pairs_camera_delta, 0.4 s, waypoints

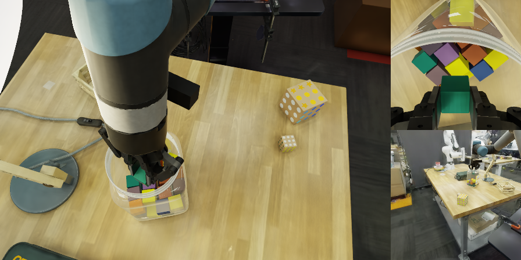R -86 68 414, -10 60 79, 87 44 -22, 24. Camera 557, 0 -45 -89

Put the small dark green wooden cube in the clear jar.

position x=-1 y=+1 z=+4 grip=+15
